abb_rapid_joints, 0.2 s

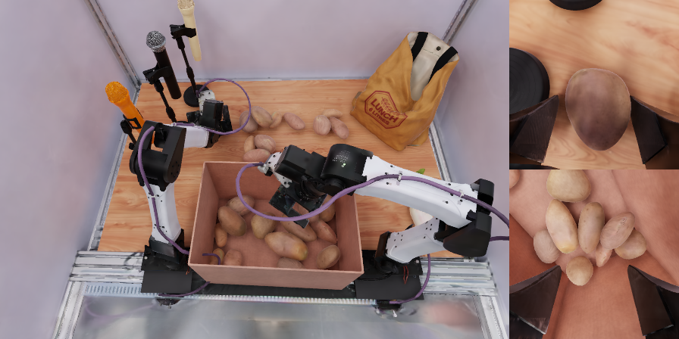R joints 69 79 80 -72 4 11, 100 -64 208, 20 28 -94, 85 -53 2, 89. L joints -15 116 62 11 -25 -18, 478 244 21, 75 24 -61, 27 -96 -4, 91. Camera -200 15 947, 48 6 -88, 3 -100 -5
T_ROB_R: MoveAbsJ [69.3,78.7,80.0,-72.2,4.0,10.7], vmax, fine, tool0;
T_ROB_R: g_MoveTo 89.1;
T_ROB_L: MoveAbsJ [-15.1,115.6,62.1,10.8,-24.9,-17.8], vmax, fine, tool0;
T_ROB_L: g_MoveTo 90.7;

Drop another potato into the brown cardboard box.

T_ROB_R: MoveAbsJ [69.3,78.7,80.1,-72.3,4.0,10.7], vmax, fine, tool0;
T_ROB_R: g_MoveTo 88.9;
T_ROB_L: MoveAbsJ [-15.2,115.5,62.6,10.8,-24.8,-17.8], vmax, fine, tool0;
